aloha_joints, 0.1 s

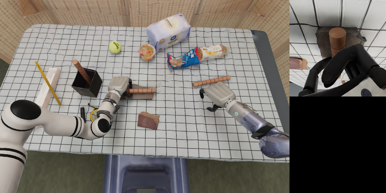R joints 40 -66 -1 -100 -61 48 -16, 369 -261 86, -10 25 -96, 93 36 0, 45, tips -9 87 125, -20 125 145, -22 77 84, -37 81 73, -51 82 59. L joints -62 -103 -10 -77 20 59 32, 447 81 29, 1 -55 -84, 100 3 0, 22, tips -4 93 120, 16 114 145, 16 79 82, 31 83 70, 47 86 60. Camera 142 7 739, 36 1 -93, 1 -100 -1
[-1.080, -1.803, -0.167, -1.343, 0.345, 1.032, 0.556, 0.21, -0.004, 0.093, 0.120, 0.016, 0.114, 0.145, 0.016, 0.079, 0.082, 0.031, 0.083, 0.070, 0.047, 0.086, 0.060, 0.703, -1.154, -0.019, -1.749, -1.057, 0.831, -0.287, 0.44, -0.009, 0.087, 0.125, -0.020, 0.125, 0.145, -0.022, 0.077, 0.084, -0.037, 0.081, 0.073, -0.051, 0.082, 0.059]

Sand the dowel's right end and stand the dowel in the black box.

[-1.087, -1.770, -0.174, -1.398, 0.325, 1.049, 0.574, 0.00, -0.004, 0.092, 0.121, 0.016, 0.115, 0.145, 0.016, 0.079, 0.082, 0.031, 0.083, 0.070, 0.047, 0.086, 0.060, 0.703, -1.154, -0.019, -1.749, -1.057, 0.831, -0.287, 0.49, -0.008, 0.087, 0.125, -0.020, 0.125, 0.145, -0.022, 0.077, 0.084, -0.037, 0.081, 0.073, -0.051, 0.082, 0.059]
